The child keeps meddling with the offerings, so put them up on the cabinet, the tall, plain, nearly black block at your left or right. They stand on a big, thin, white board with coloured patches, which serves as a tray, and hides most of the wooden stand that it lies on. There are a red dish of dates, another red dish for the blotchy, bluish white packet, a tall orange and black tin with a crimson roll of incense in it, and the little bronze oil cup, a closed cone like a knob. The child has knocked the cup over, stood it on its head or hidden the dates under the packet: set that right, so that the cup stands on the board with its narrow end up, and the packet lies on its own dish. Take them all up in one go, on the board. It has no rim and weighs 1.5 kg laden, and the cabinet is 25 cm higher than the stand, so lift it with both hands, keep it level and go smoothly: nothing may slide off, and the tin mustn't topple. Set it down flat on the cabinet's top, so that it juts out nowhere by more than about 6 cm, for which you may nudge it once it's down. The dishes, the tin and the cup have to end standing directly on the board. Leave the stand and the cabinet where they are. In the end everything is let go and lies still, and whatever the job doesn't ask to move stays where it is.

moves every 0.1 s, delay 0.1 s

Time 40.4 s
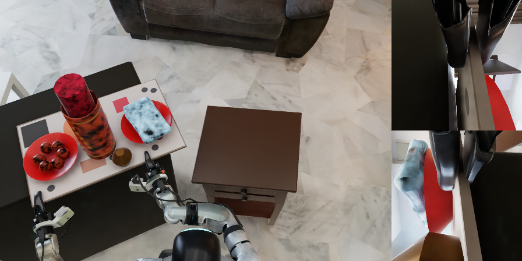C562 R454759368455504589500400505007e513762314 L373757332465500594500600500009e422769263

R481494492505495499493 L482496489502496499492
R483496492505496499493 L483498490502495499492
R484497491505495499493 L485498491501495499492
R484498491504495499493 L485498491501496499492
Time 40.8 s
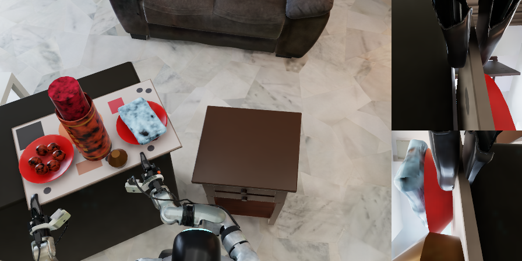C562 R451760368454503589501400504008e511762312 L370759330464498593500600502009e421768264

R484498491504495499493 L485499491500496499492
R485499492504496499493 L486499491500496499492
R486499492503496499493 L486500492500495498492
R486499492503495499493 L487500492500496498492
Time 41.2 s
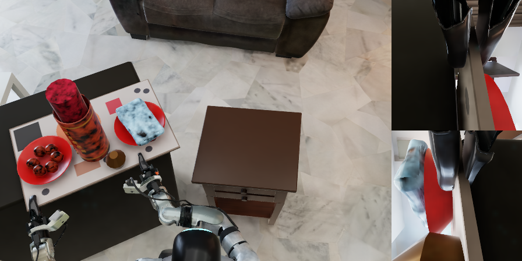C562 R449760367454502589501400503008e509763311 L369760329464497593500600503009e421767264

R487500492503495499493 L487500492499496499492
R486500491503495499493 L487500492499495499492
R487499491503496498493 L487499491499495498493
R487500491502496498493 L488500492499495498493
